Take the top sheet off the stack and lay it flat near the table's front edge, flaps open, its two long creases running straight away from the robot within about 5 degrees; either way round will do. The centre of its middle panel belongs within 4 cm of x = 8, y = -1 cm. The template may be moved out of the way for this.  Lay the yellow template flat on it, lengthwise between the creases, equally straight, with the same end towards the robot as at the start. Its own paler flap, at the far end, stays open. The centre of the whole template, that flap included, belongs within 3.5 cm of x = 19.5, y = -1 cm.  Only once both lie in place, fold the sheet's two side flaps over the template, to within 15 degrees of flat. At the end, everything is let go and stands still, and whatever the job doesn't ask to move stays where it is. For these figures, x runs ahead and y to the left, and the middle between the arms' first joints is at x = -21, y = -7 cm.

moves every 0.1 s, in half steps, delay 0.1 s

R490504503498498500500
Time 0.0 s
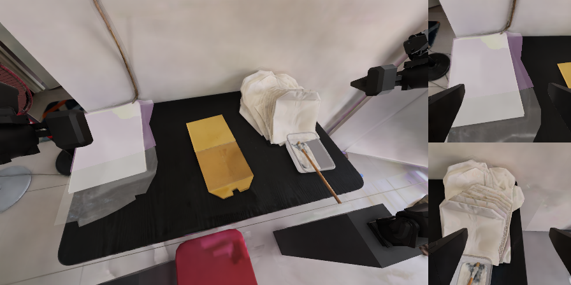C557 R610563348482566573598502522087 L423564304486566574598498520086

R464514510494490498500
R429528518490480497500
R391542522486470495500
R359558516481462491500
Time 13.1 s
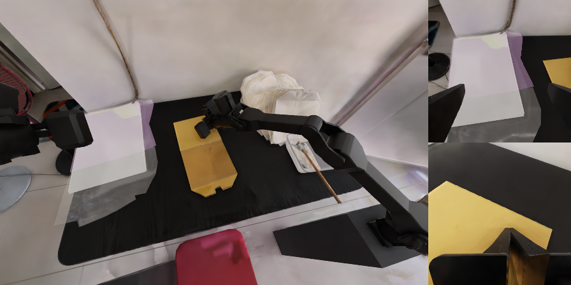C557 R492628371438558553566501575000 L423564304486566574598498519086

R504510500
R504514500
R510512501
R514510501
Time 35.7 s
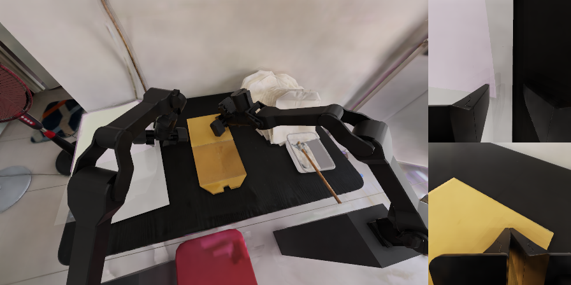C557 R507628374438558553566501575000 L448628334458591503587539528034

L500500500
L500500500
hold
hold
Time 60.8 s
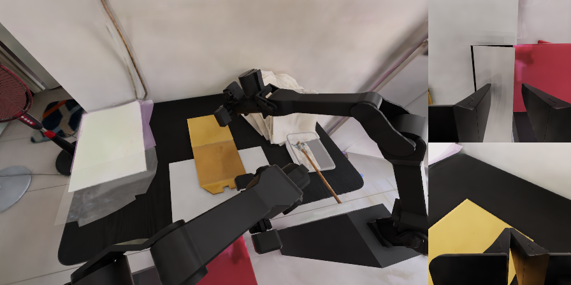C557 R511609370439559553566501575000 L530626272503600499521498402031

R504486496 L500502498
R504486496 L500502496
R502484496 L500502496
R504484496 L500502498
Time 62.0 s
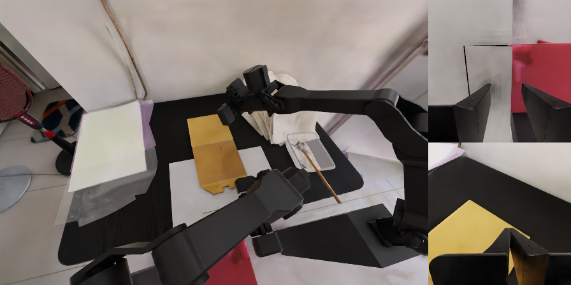C557 R513605368439559553566501575000 L531628270503600499521498402031

R500492500
R500496500
R498494500
R498494500
R498494498
R500494500
R500496500
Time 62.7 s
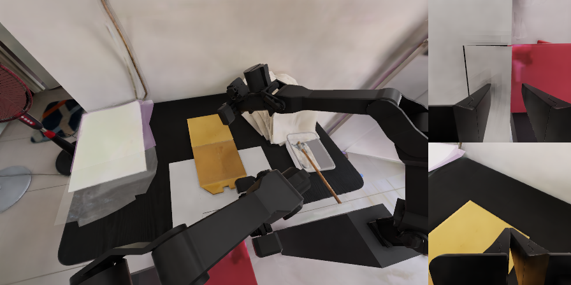C557 R514604368438558553566501575000 L531628270503600499521498402031

hold
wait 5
L502502498
L500508494
L502508494
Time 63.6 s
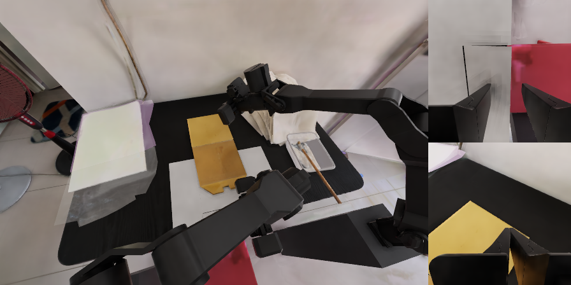C557 R514604368438558553566501575000 L531628270503600499521498402031

L500508498
L502508502
L502506502
L498508500
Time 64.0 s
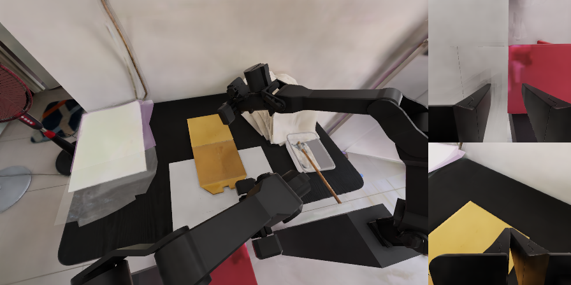C557 R514604368438558553566501575000 L531629269503600499521498402031

L498508500
L500506500
L500506500
L500510500
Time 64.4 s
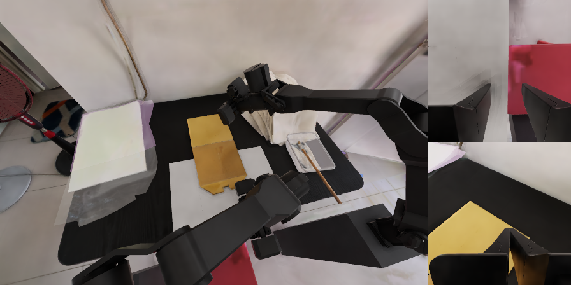C557 R514604368438558553566501575000 L531630269503600499521498402031

L500500500
L500500500
L502504500
hold
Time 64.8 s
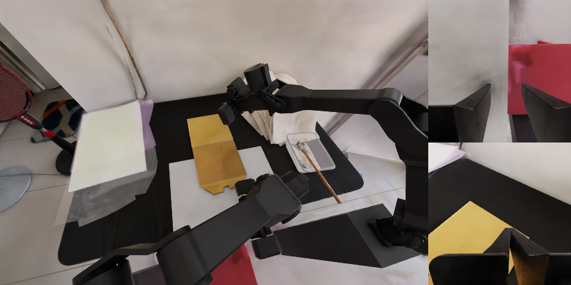C557 R514604368438558553566501575000 L531630269503600499521498402031

hold
L498484502500500500469
L498466500500500500469
L500474500500500500483
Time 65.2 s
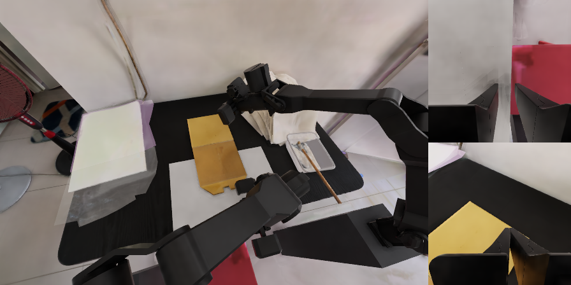C557 R514604368438558553566501575000 L531628270503600500521499402000

L502488502
hold
hold
hold
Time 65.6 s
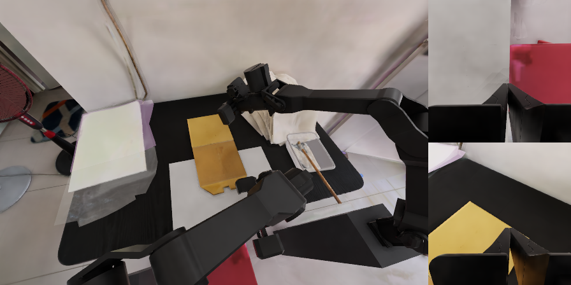C557 R514604368438558553566501575000 L531626270503600500521499402000

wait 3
L494500502500498498500
L485500513502490494500
L467498526505482490500
L452496537507474486500
L438498541507468482500
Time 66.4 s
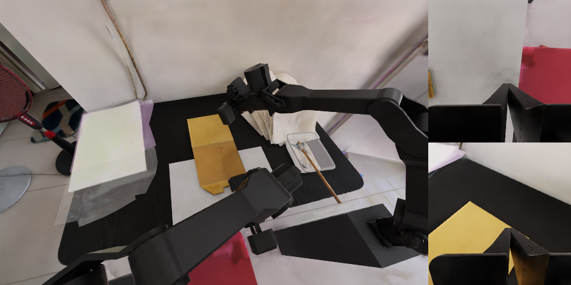C557 R514604368438558553566501575000 L525626274509600503532500405000

L428500540509464479500
L422502534511464479500
L421502528511466479500
L423504520509468481500
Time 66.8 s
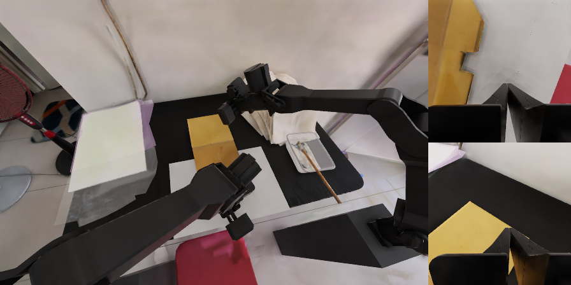C557 R513604368438558553566501575000 L508627281522596515557500418000

L433504514509472483500
L448504507507478488500
L470502502504486492500
L488502499502494498500
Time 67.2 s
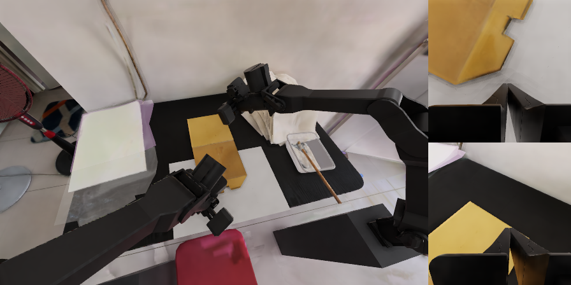C557 R513604368438558553566501575000 L499627282526594523567499426000

hold
hold
hold
hold
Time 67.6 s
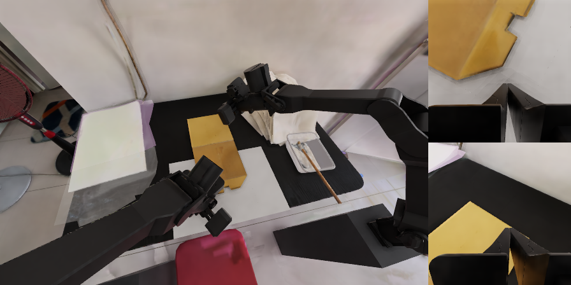C557 R513604368438558553566501575000 L499627282526594523567499426000

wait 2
L500504500
L500508500
L500506500
L500508500
L500510500
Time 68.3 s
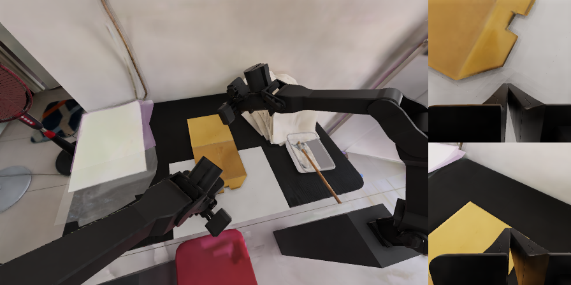C557 R513604368438558553566501575000 L499629282527594523567499426000

L500510500
L500508500
L500508500
L498510500
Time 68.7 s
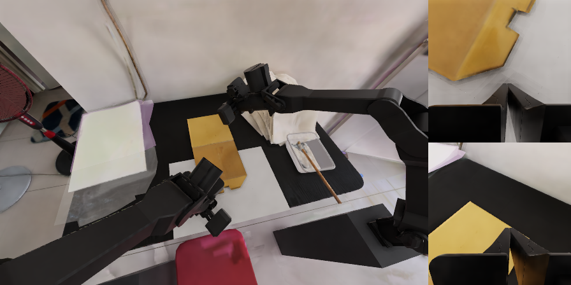C557 R513604368438558553566501575000 L499630282527594523567499426000

L500510498
L500500500
L500500500
L500500500
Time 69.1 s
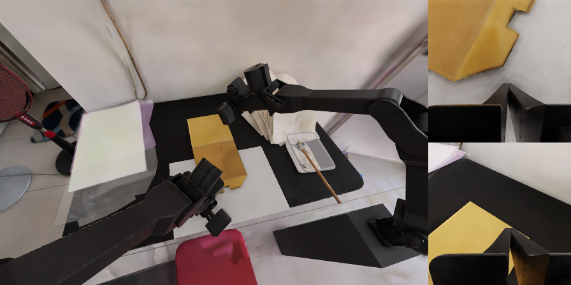C557 R513604368438558553566501575000 L499630283527593523567499426000

hold
hold
L500502500
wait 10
R504506492500498496500
R514524471499492484500
R531544440496482466500
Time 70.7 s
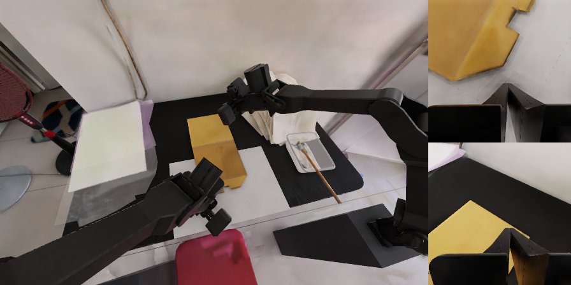C557 R515605366440561552564499577000 L499630283527594523567499426000

R549562411491472450500
R570572386489464439500
R591574369486458433500
R611568356482452431500
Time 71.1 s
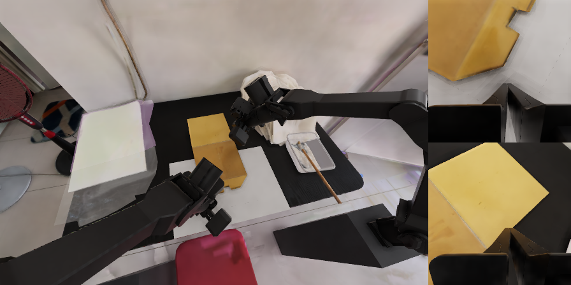C557 R531619340462587530535484592000 L499630283527594523567499426000

R624556353480446433500
R631540361479444437500
R628526375477448445500
R615514396477456453500
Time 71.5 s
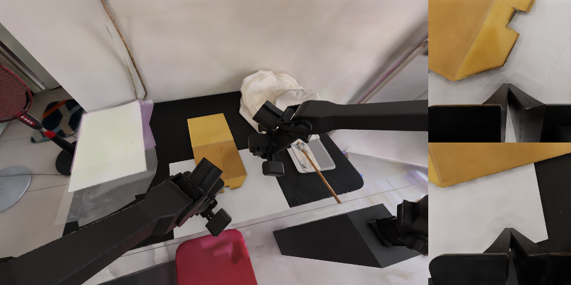C557 R553625316490599509497491600000 L499630283527594523567499426000

R588504421482466465500
R556500453489480481500
R523500483496492492500
R504500498
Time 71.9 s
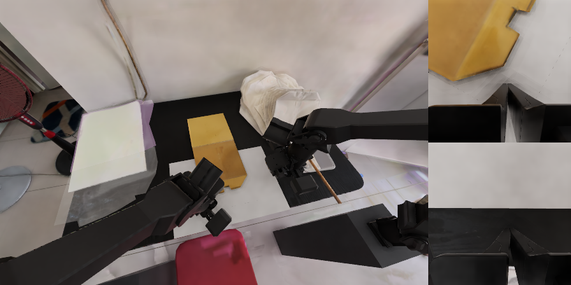C557 R565625305506600499480502598000 L499630283527594523567499426000

hold
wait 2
R496502498
R494504498
R494506498
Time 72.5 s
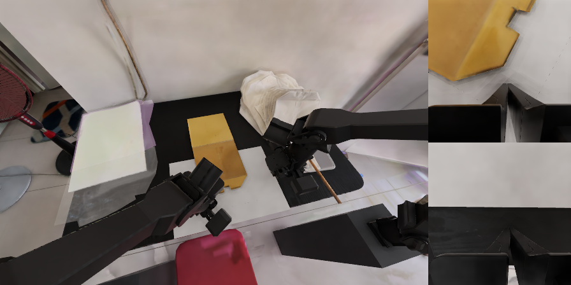C557 R565625305506600499480502598000 L499630283527594523567499426000

R492506498
R492504498
R494502500
R498504500
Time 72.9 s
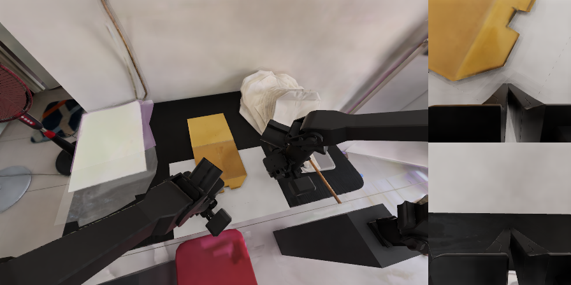C557 R563626304506600499480502598000 L499630283527594523567499426000

R500508500
R500508500
R502508500
R502508500
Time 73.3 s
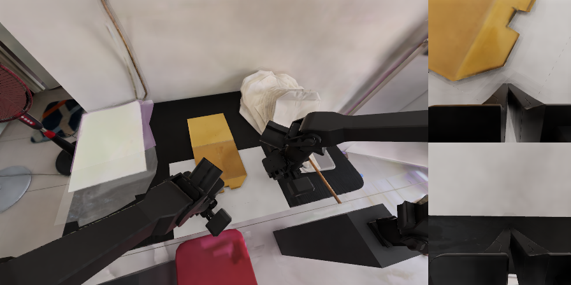C557 R563627304506600499480502598000 L499630283527594523567499426000

R502508500
R500508500
R500510500
R500508500
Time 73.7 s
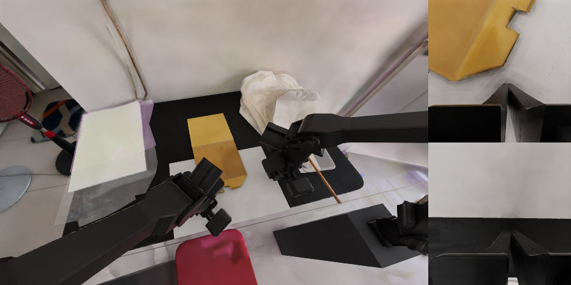C557 R563629304506600499480502598000 L499630283527594523567499426000

R500508500
R500510500
R502508500
R502506500
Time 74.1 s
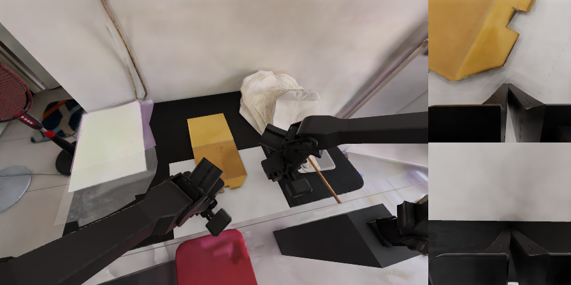C557 R563630304505600500480502598000 L499630283527594523567499426000

R500500500
hold
R500500502
hold
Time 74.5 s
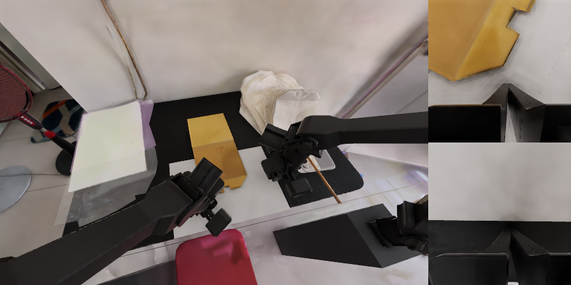C557 R563630304506600499480502598000 L499630283527594523567499426000

hold
R496500498
R494500498500500502500
R494500498
R494500498
R490500499
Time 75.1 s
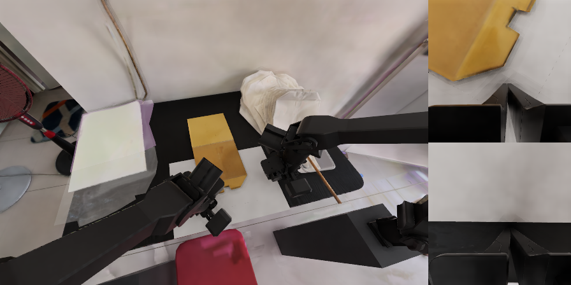C557 R563630304506600500480501598000 L499630283527594523567499426000

R490500499
R492498498
R494502498
R494504498
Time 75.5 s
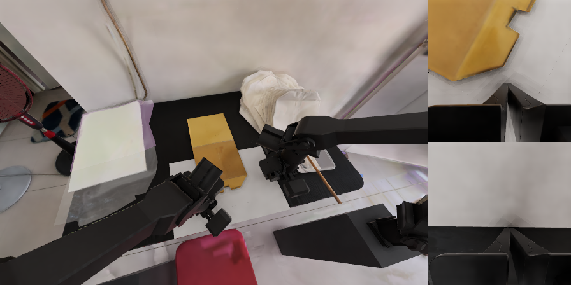C557 R561630304506600500480501598000 L499630283527594523567499426000

R496504498
R496502498
R498502496
R498500498
R498500498
R496498498
R500500500
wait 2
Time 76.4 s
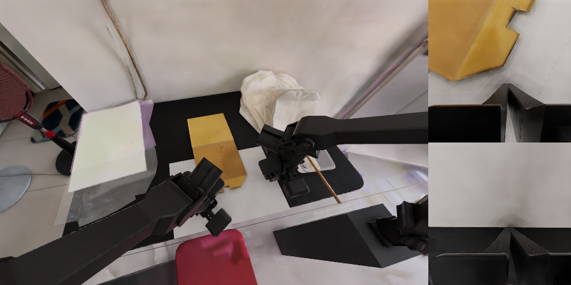C557 R561630304506600500480501598000 L499630283527594523567499426000

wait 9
R500496498
R500490498500500504500
R498482498497500512500
R498478500495500520500
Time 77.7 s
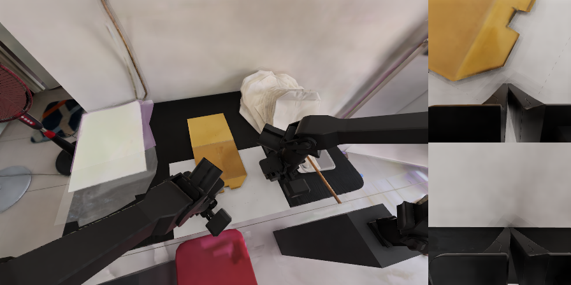C557 R561628304503600500480501598000 L499630283527594523567499426000

R494474498493500526500
R494470498494500530500
R494478498495500522500
R492478498495500520500
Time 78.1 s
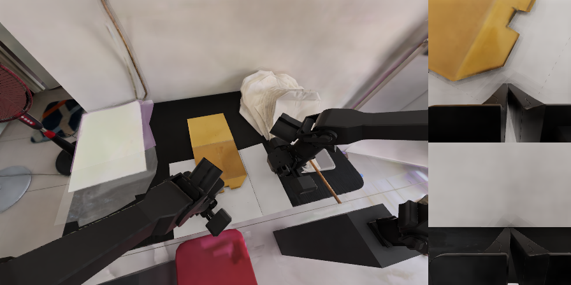C557 R561623304484599495480502598000 L499630283527594523567499426000

R490474497495500522500
R488472497495500522500
R486474495497500518500
R484474495497500514500
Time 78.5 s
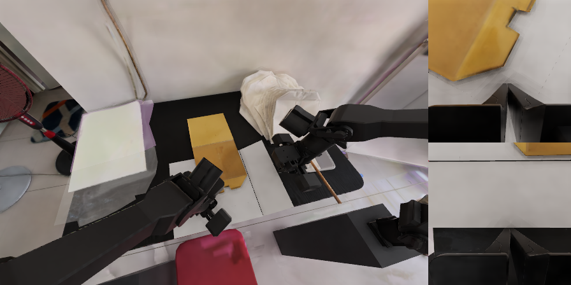C557 R558619304471595492480502598000 L499630283527594523567499426000

R486474497497500512500
R492484498498500508500
R490486499
R484484495
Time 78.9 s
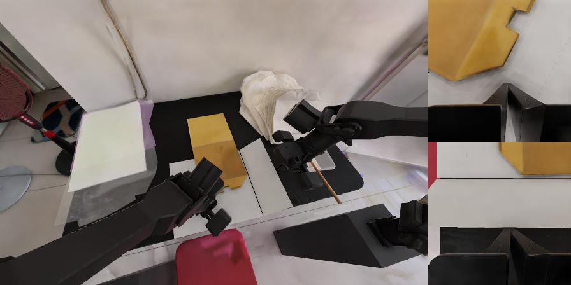C557 R555615303465593491479502598000 L499630283527594523567499426000

R478478495
R486486497
R486490497
R480490497
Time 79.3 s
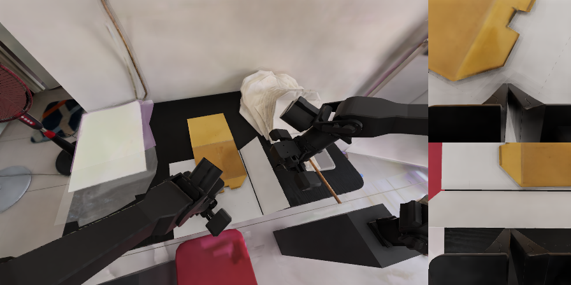C557 R551611302465593491479501598000 L499630283527594523567499426000

R476488495
R484492497
R484496495
R478498495
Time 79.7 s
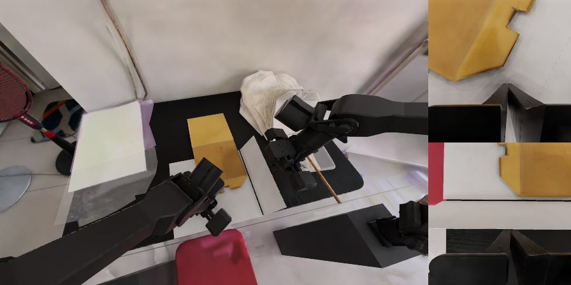C557 R548610301465593491480501598000 L499630283527594523567499426000

R472498493
R478500495
R480504495 L496492500498506502500
R476504495 L492484498496510506500
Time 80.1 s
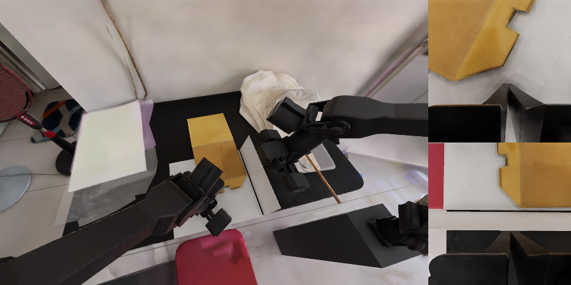C557 R543610300465593491480502598000 L499630283526594523567499426000

R474506493 L490478501497514510500
R474506495 L494476500496512508500
R478508495500502498500 L484482501496512508500
R480512495500500496500 L476488499496510508500
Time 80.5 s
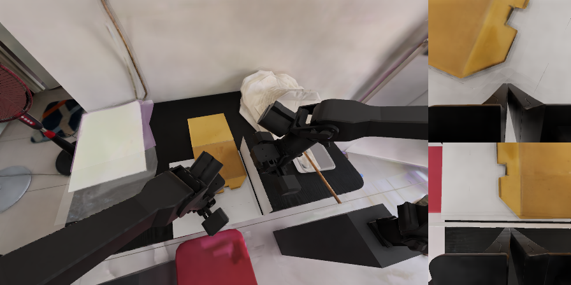C557 R537612299466594491480502598000 L496626283521596517559501419000

R482512497 L472490499496510506500
R482510499502500496500 L472490499496510506500
R482510497 L472490499496510506500
R484508499500502496500 L478492499496510506500
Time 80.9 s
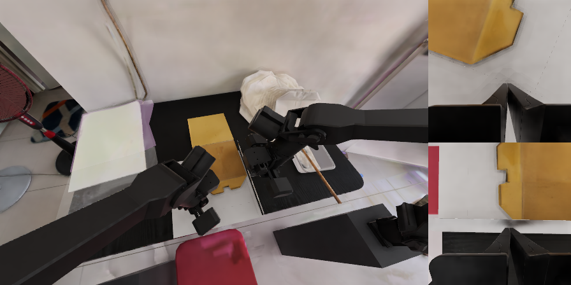C557 R533614298468594492479501598000 L490625282518598513554501416000

R490512497500502496500 L476496501498508506500
R490514499502502496500 L472498501498508506500
R488516499502500494500 L470500500496510506500
R488516499502500494500 L472498499496510506500
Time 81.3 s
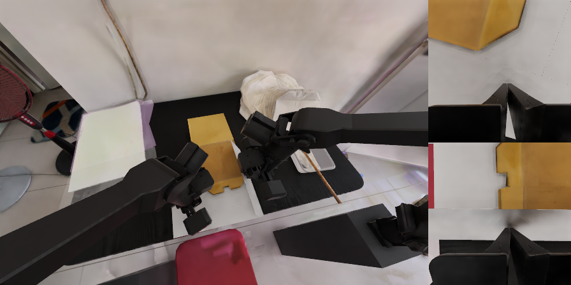C557 R531617297471596492480502598000 L484624282514599508548501412000

R488516497500500494500 L470500498496510506500
R488514499 L470500500496510506500
R490510499502500496500 L478498501498508504500
R494512498 L478500499498508504500
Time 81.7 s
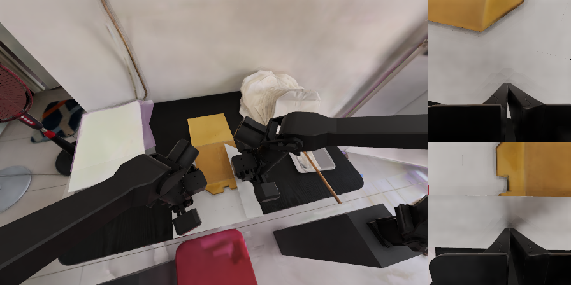C557 R528620297474596492479502598000 L480625282511599505542500409000

R494514498502500496500 L476502499498508506500
R498516500 L472502499496508506500
R496514498 L474502499496508506500
R498514500500502496500 L476502499496508506500
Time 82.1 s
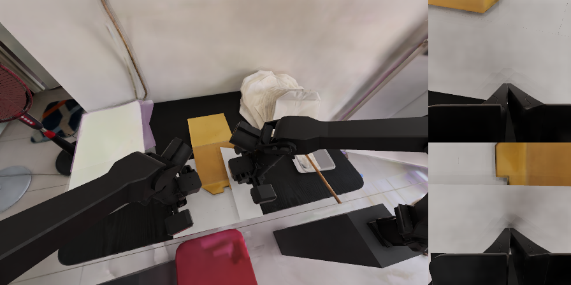C557 R528622297475597493479501598000 L475625282508600503537500407000

R496512500 L480502501498508506500
R496508498 L482500501498506504500
R498508500500500498500 L484502501498506504500
R498504500 L488500501498506504500
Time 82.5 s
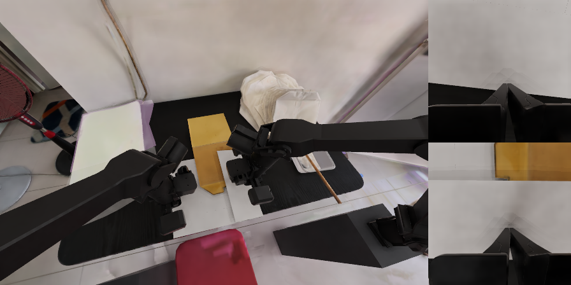C557 R527625296477597493480502598000 L471626281505600500533499406000

R500502502 L488500501500506504500
R502502500 L488500501500504502500
R502504502 L488502501498504502500
R500504500 L490502501498504502500
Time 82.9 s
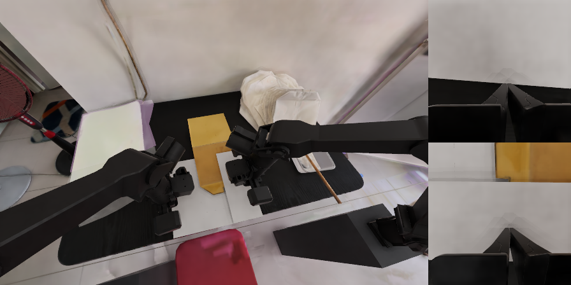C557 R527625296477597493480502598000 L468626281502600499529498404000

L492500500500504502500
R500502500 L492500500500504502500
L490500501498504504500
L492500500
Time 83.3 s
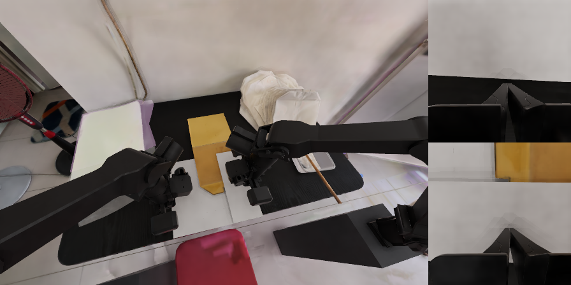C557 R526625296477597493480502598000 L467626281500600498527498404000

R502504500 L490502501500504502500
L492502500500504502500
L492500500498504502500
R502504500 L492500500498504502500
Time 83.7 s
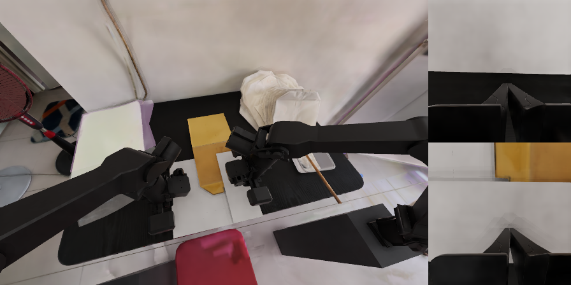C557 R527626296477597493480502598000 L465627281499600497524498403000

L492500500498504502500
L492500500
hold
hold
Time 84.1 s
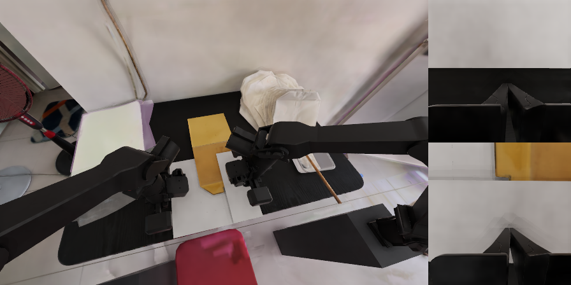C557 R527626296478597493480502598000 L464627281498600496523496403000

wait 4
R500504500
R500510500
R498508500
R500508500
R500508500
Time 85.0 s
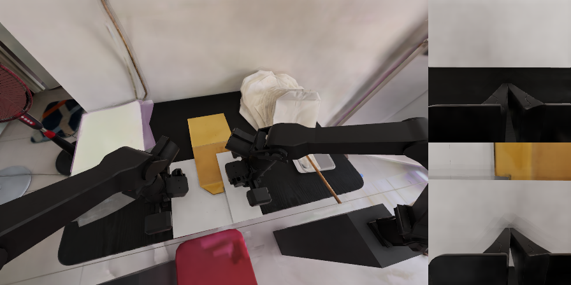C557 R527628296477597493480502598000 L464627281498600496523497403000

R500506500
R500508500
R500500500
R500500500
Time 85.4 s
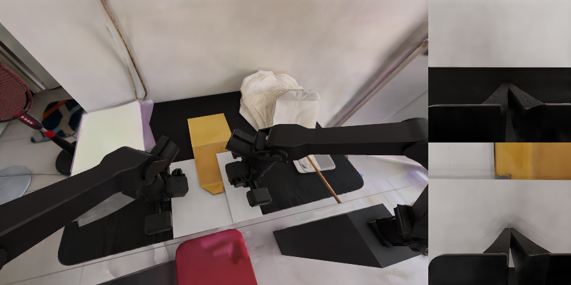C557 R527628296477597493480502598000 L464627281498600496523497403000

hold
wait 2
L502502502
L504506504
L506508502
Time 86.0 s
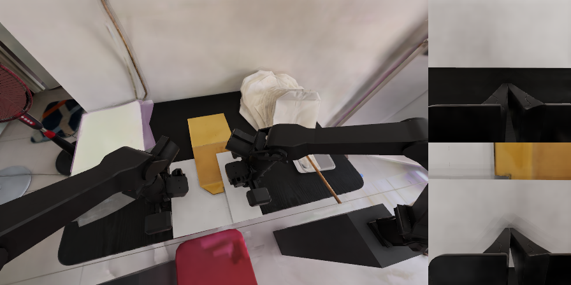C557 R527628296477597493480502598000 L464628281498600496523497403000

L502506500
L500506498
L500508498
L500508500
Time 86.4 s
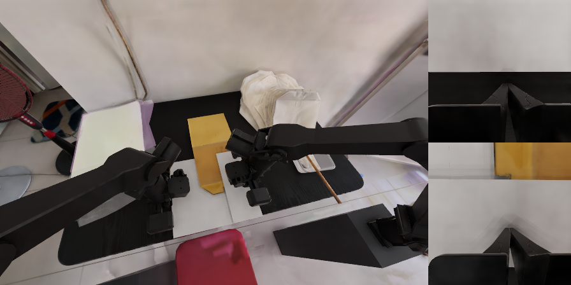C557 R527628296477597493480502598000 L464629281498600496522497403000

L500508500
L500508500
L500508498
L500510498
